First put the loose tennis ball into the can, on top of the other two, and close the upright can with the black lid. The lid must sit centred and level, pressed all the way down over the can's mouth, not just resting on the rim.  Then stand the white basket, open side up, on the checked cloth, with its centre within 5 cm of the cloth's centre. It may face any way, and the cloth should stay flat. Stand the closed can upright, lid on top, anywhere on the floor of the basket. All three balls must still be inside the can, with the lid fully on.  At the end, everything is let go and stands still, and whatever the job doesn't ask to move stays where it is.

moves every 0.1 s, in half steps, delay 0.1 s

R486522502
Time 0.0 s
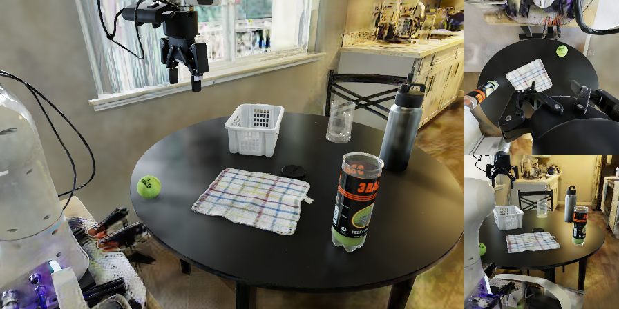C527 R471545416497600502432496573088e383461336

R473544506
R457566509
R445580514
R440584514500502497500
R454560509
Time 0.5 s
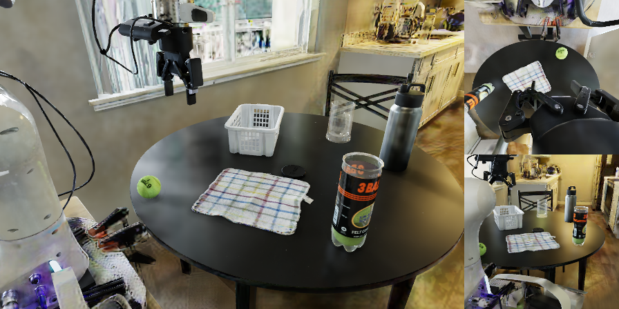C527 R465556418497600501431497572088e382461336

R454558509
R451560509503504497500
R444570510503506497500
R454554506503504497500
R453558507503504497500
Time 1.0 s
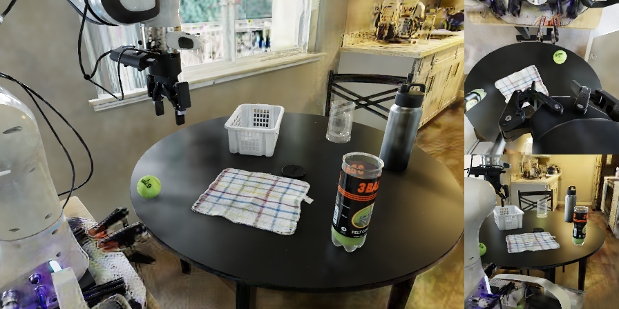C527 R456569419498600500430499572088e382461336

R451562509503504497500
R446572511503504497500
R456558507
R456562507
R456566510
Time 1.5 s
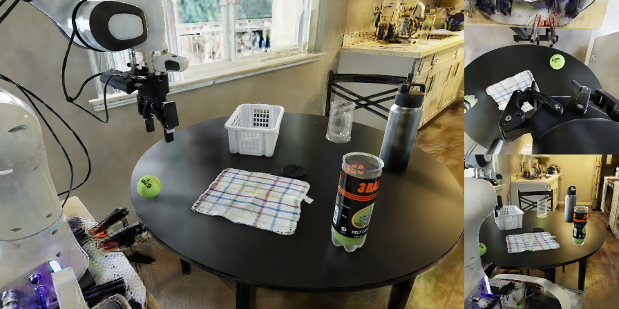C527 R449580420499600500430499572088e383461337

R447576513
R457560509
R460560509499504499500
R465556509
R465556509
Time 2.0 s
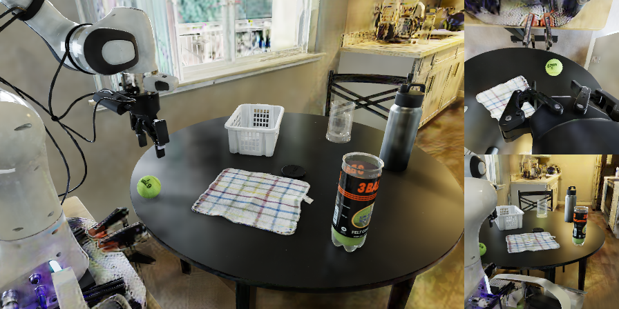C527 R442592422500600500430500572088e387459341

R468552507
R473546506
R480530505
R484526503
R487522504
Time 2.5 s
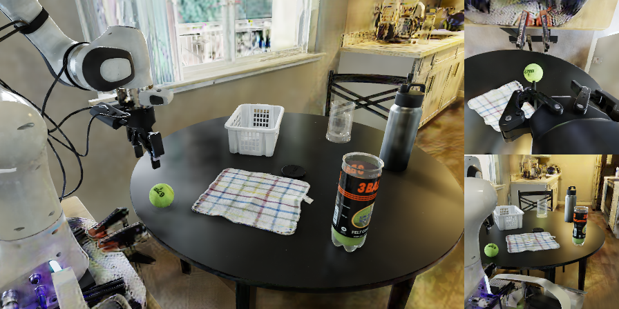C527 R439599423500600499430500572088e391458347

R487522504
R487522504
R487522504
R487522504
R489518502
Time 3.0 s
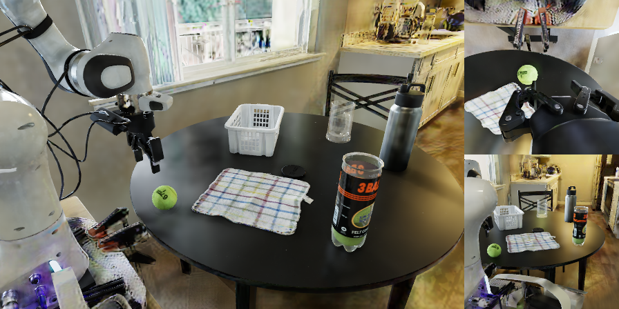C527 R438602423500600500430500572088e393457350

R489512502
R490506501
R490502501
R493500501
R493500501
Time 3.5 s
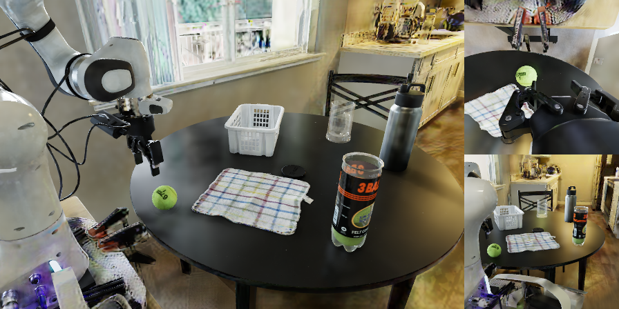C527 R437604423499600499431500572088e395457352

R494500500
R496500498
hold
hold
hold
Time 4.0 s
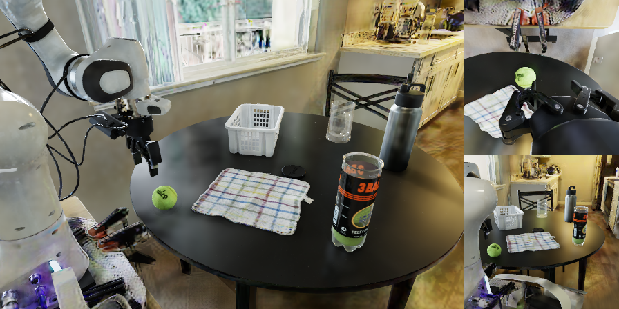C527 R436604423499600500432500573088e395457352

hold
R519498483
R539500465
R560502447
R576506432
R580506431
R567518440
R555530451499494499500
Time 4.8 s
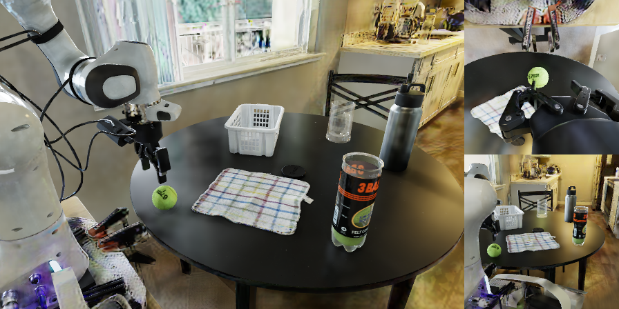C527 R447606414499600501434499575088e396457352

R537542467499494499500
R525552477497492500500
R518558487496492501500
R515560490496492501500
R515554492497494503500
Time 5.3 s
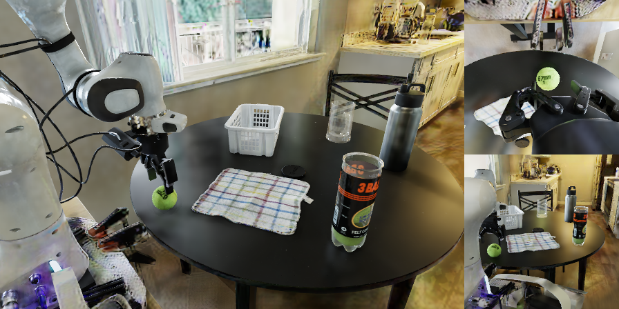C527 R449613411501600502434499575088e402457357

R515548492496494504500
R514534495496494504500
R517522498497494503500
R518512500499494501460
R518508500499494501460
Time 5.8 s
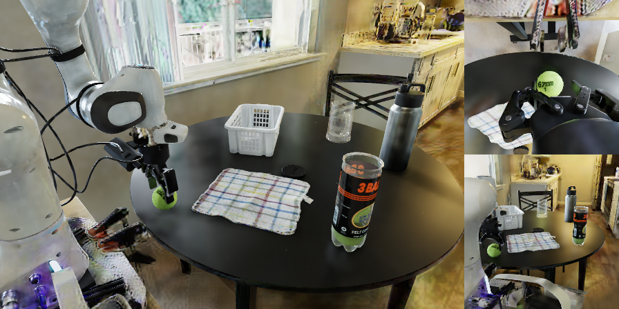C527 R449617410500600501434499575081e408457363

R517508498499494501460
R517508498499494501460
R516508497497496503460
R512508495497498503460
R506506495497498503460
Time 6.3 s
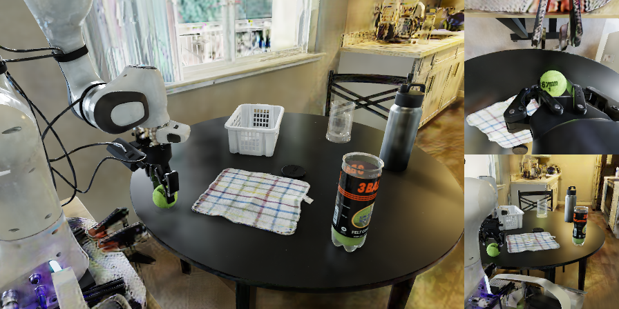C527 R451617411501600501432500573064e409457364

R499506493497500503460
R496506493
R495506491
R495506491
R495506491
R495478491
R495450491
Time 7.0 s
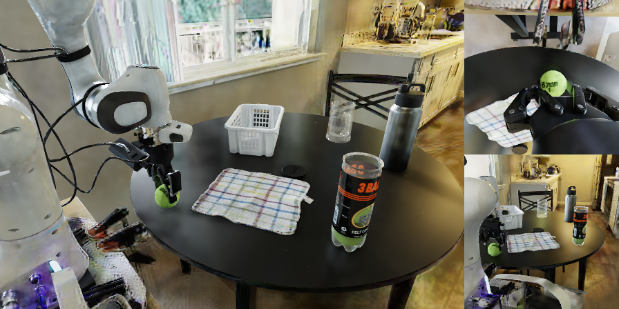C527 R451617411500600501432500573064e406457361

R504404486
R513360488
R536332484
R526362485505498493490
R535366477505498493490
